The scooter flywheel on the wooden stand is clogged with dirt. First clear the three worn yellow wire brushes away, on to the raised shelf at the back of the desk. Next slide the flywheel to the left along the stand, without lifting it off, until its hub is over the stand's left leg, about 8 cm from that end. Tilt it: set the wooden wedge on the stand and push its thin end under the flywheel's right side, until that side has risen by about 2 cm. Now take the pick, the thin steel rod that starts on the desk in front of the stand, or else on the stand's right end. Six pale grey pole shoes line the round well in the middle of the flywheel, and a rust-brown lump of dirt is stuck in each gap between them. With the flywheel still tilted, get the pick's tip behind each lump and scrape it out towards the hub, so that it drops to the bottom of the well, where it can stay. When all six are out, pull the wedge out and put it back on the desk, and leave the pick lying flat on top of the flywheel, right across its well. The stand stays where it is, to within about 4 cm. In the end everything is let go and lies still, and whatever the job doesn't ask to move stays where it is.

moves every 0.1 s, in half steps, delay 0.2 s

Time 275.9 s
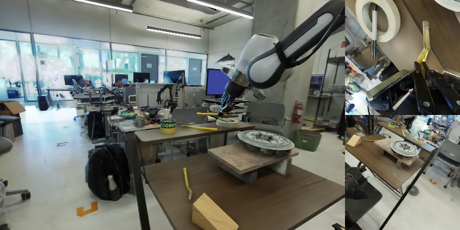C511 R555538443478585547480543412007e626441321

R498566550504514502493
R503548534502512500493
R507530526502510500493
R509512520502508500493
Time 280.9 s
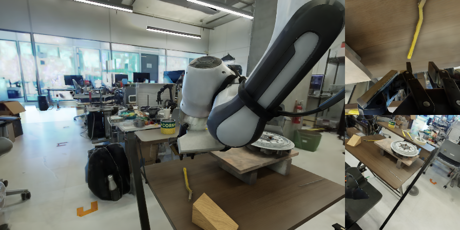C511 R514568387496588548401504486036e580445289

R526530495500514502500
R522514505500508500500
R516502508
R510498506
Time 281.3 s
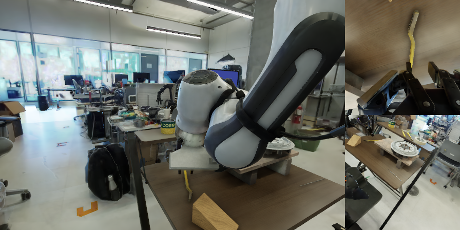C511 R513576381499588547400500496036e577449286

R508498504
R510498504
R510498502
R508500500
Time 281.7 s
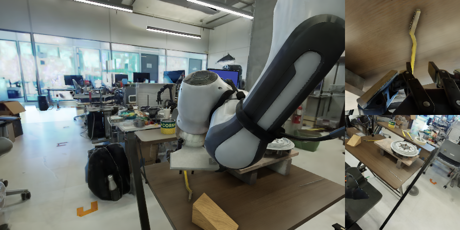C511 R514576382499588547400500498036e576449286

R506500498
R504502496
R504500496
R504500496
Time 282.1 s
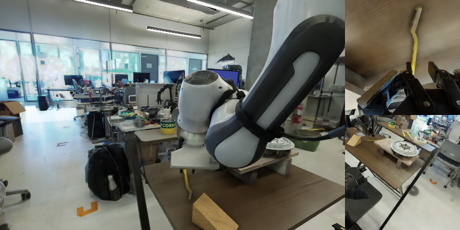C511 R515576382499588547400500499036e576449286

R504500496
hold
hold
hold
hold
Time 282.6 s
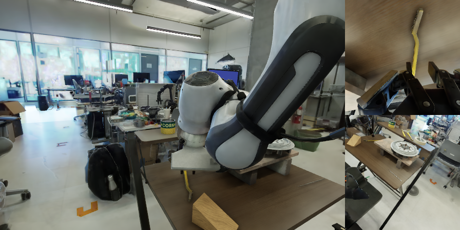C511 R515576382500588547400500499036e576449285

hold
hold
hold
hold
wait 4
